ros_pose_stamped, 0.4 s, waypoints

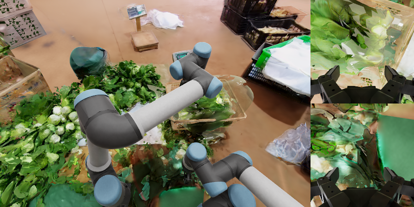R 126 -80 124, 0 0 -100, -99 12 0, 85. L 523 -103 379, 18 -2 -98, -34 94 -8, 85. Camera -110 67 987, 64 4 -77, 6 -100 -1
right_pose: {position: {x: 0.1263, y: -0.0798, z: 0.1237}, orientation: {x: -0.664, y: 0.748, z: 0.002, w: 0.001}}
right_gripper: {position: 0.0849}
left_pose: {position: {x: 0.5233, y: -0.1032, z: 0.3789}, orientation: {x: -0.177, y: 0.980, z: -0.025, w: 0.089}}
left_gripper: {position: 0.0848}

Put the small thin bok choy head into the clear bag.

right_pose: {position: {x: 0.1263, y: -0.0797, z: 0.1239}, orientation: {x: -0.664, y: 0.748, z: 0.002, w: 0.002}}
right_gripper: {position: 0.0850}
left_pose: {position: {x: 0.4384, y: 0.0573, z: 0.3474}, orientation: {x: -0.296, y: 0.955, z: -0.007, w: 0.027}}
left_gripper: {position: 0.0850}
